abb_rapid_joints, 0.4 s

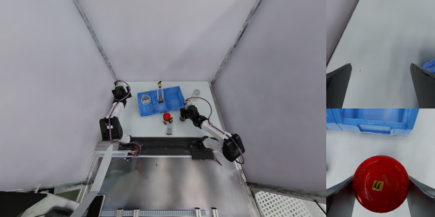R joints 30 60 32 -9 9 8, 273 -171 117, 76 26 -60, 32 -95 0, 68. L joints 7 84 59 -3 -12 -5, 427 396 193, 83 31 -46, 35 -94 -1, 87. Camera -196 20 977, 52 1 -86, 1 -100 0
T_ROB_R: MoveAbsJ [29.8,60.1,31.9,-9.2,9.3,7.7], vmax, fine, tool0;
T_ROB_R: g_MoveTo 67.7;
T_ROB_L: MoveAbsJ [7.0,84.1,58.7,-2.8,-11.9,-5.4], vmax, fine, tool0;
T_ROB_L: g_MoveTo 87.0;

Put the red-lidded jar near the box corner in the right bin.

T_ROB_R: MoveAbsJ [29.0,61.4,48.5,-17.8,9.5,7.6], vmax, fine, tool0;
T_ROB_R: g_MoveTo 26.6;
T_ROB_L: g_MoveTo 87.6;
